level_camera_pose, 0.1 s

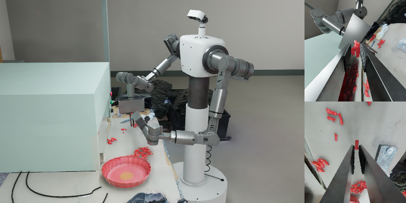R -132 809 1774, 2 100 -7, 98 -1 18, 8. L -88 697 1645, -29 -4 96, 51 84 19, 18. Camera 878, 0 34 94, 100 0 0
R467702694502600493598499518008 L478674661471496596551584519018

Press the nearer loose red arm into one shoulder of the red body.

R468700693505599487599497515000 L478674661471496596550584519000
